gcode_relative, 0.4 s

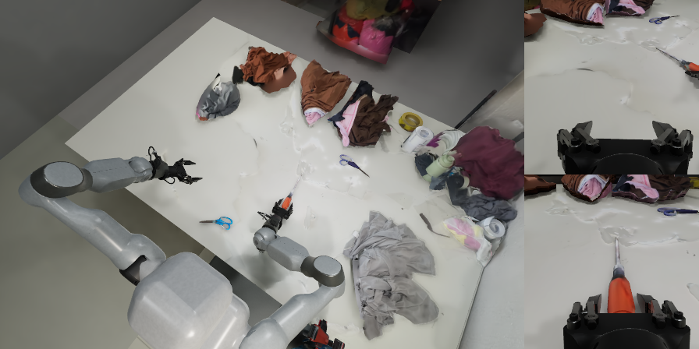R 601 7 9, 85 11 -51, 13 -99 -1, 54. L 418 412 220, 66 -34 -67, -47 -89 0, 88. Camera 120 -162 1367, 36 25 -90, 57 -82 0

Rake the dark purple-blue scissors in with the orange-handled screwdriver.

T1 G91 G1 X-0.7 Y0.5 Z6.9 A-0.1 B0.1 C0.0 S1.7
T2 G91 G1 X0.0 Y0.0 Z0.0 A0.0 B0.0 C0.0 S89.4
